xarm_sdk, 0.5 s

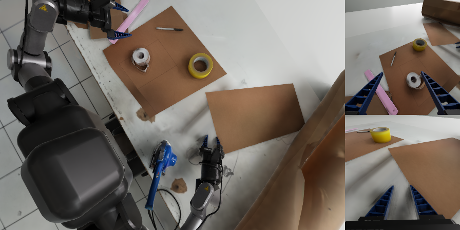R 433 -206 10, 55 62 -56, 75 -67 0, 46. L 345 412 222, 76 -32 -57, -38 -92 1, 101. Camera 285 -51 933, 4 6 -100, 86 -51 0
right.set_servo_cartesian([433.0, -205.8, 9.6, -179.7, -55.6, 47.9])
right.set_gripper_position(384)
left.set_servo_cartesian([344.9, 411.7, 222.5, 179.1, -55.1, -21.7])
left.set_gripper_position(850)

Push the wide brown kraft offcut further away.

right.set_servo_cartesian([461.0, -202.4, 11.1, -179.5, -55.9, 45.4])
right.set_gripper_position(388)
